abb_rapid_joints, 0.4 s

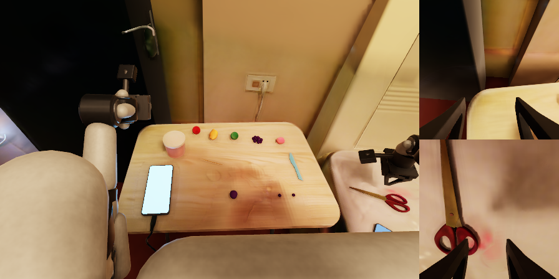R joints 0 37 25 -84 -61 -7 -88, 436 -549 -63, -4 -13 -99, 94 -35 1, 38. L joints 2 15 12 -134 13 74 -9, 586 260 137, 82 -6 -57, -7 -100 0, 50. Torso joints 469. Base. Camera 62 61 531, 69 -2 -72, -2 -100 0
T_ROB_R: MoveAbsJ [0.1,37.0,25.4,-83.6,-61.2,-7.2,-88.3], vmax, fine, tool0;
T_ROB_R: g_MoveTo 37.5;
T_ROB_L: MoveAbsJ [2.3,15.2,12.2,-134.4,12.8,74.0,-9.1], vmax, fine, tool0;
T_ROB_L: g_MoveTo 49.6;
Set_torso [469.5];
Set_base [0.0,0.0,0.0];

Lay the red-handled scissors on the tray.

T_ROB_R: MoveAbsJ [7.5,40.2,26.9,-92.1,-55.3,-2.1,-89.6], vmax, fine, tool0;
T_ROB_R: g_MoveTo 50.5;
T_ROB_L: g_MoveTo 50.3;
